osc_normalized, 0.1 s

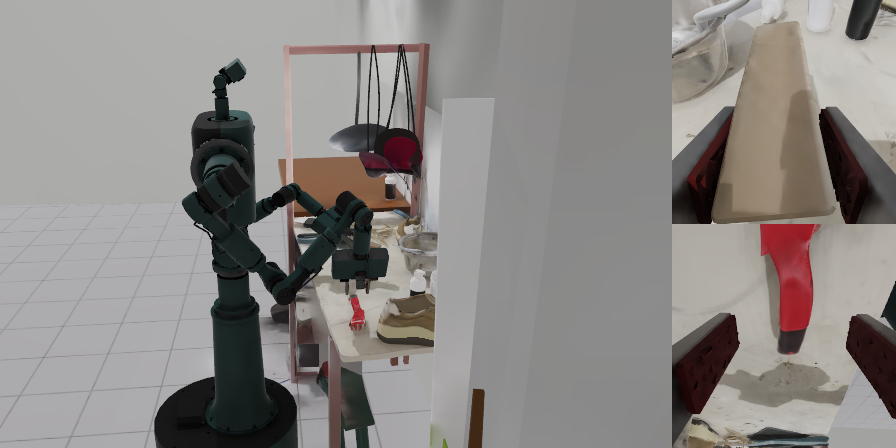R 360 -241 87, 1 37 -93, -100 3 0, 50. L 405 32 123, 70 -48 -53, -59 -80 -5, 33. Camera 79 -1766 855, 13 93 -34, 99 -14 0

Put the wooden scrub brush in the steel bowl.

[0.010, -0.016, 0.024, -0.037, -0.034, 0.053, -0.15, 0.115, 0.071, 0.044, 0.013, 0.111, 0.121, 1.00]
